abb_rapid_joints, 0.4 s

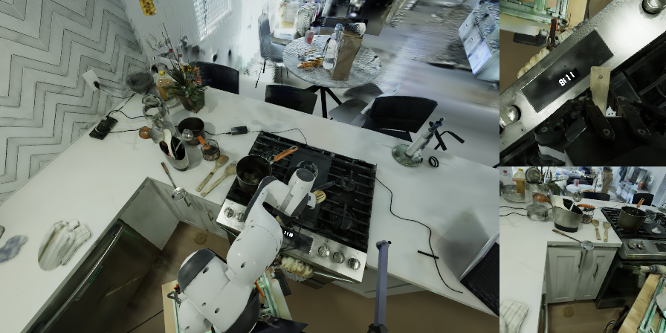R joints -11 -18 -50 -134 -13 116 25, 204 -397 100, -2 9 -100, 98 19 0, 28. Camera -124 -105 1097, 54 -18 -82, -31 -95 0
MoveAbsJ [-11.2,-18.3,-50.0,-134.4,-12.8,116.3,25.3], vmax, fine, tool0;
g_MoveTo 27.9;

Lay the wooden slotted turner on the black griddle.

MoveAbsJ [-10.3,-14.7,-53.4,-137.9,-11.1,122.5,20.7], vmax, fine, tool0;
g_MoveTo 0.0;
